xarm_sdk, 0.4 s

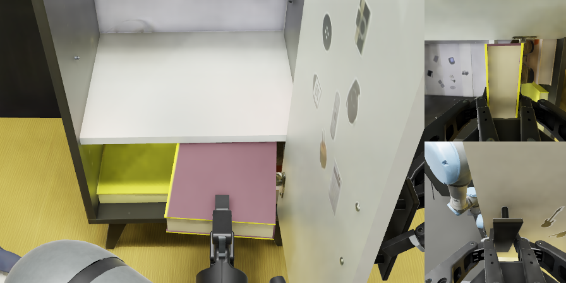R 241 -138 524, -7 76 -64, 100 9 1, 32. L 440 32 295, 100 0 6, 6 -1 -100, 44. Camera -110 38 1013, 70 1 -72, 2 -100 0
right.set_servo_cartesian([241.4, -137.8, 523.9, 179.5, -50.1, 95.8])
right.set_gripper_position(313)
left.set_servo_cartesian([439.8, 32.4, 295.1, -86.7, -0.4, -89.9])
left.set_gripper_position(430)

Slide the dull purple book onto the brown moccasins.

right.set_servo_cartesian([241.2, -137.9, 524.0, 179.7, -50.1, 95.6])
right.set_gripper_position(0)
left.set_servo_cartesian([444.1, 32.0, 294.6, -86.1, -0.3, -89.9])
left.set_gripper_position(46)
